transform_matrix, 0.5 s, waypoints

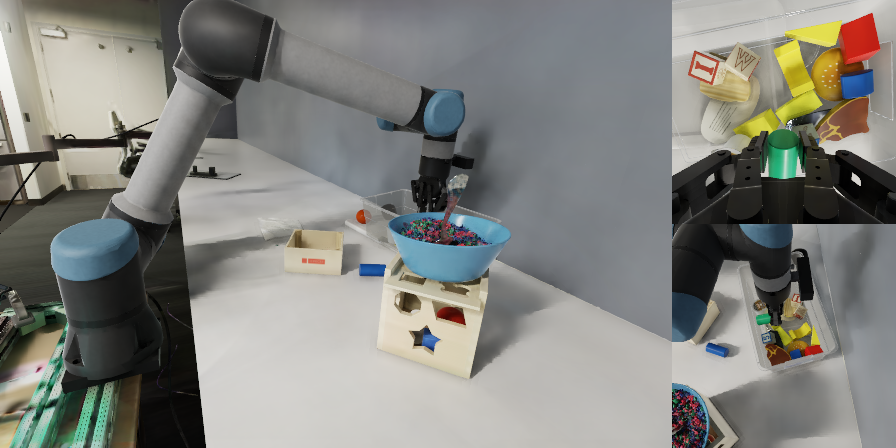R 699 1 117, 1 6 -100, 0 -100 -6, 27. Camera 124 -618 355, 43 85 -32, 90 -44 5
matrix: 1.000 -0.003 0.010 0.699 -0.003 -0.998 0.056 0.001 0.010 -0.056 -0.998 0.117; gripper: 0.027

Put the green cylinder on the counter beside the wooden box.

matrix: 1.000 -0.002 0.017 0.700 -0.003 -0.998 0.055 0.000 0.017 -0.055 -0.998 0.128; gripper: 0.000
